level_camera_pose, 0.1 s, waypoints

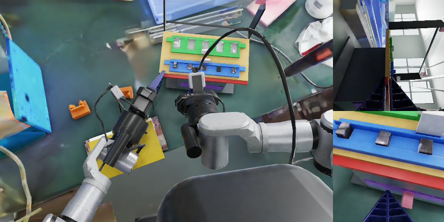R 81 859 286, -12 67 73, 99 0 16, 0. L -12 813 318, 44 0 90, 0 -100 0, 8. Camera 919, 0 97 24, 100 0 0
R520715321488567573599500516000 L497703330544500590500400500008

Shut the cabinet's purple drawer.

R521714324488567574599500516000 L497703329543500590500400500000
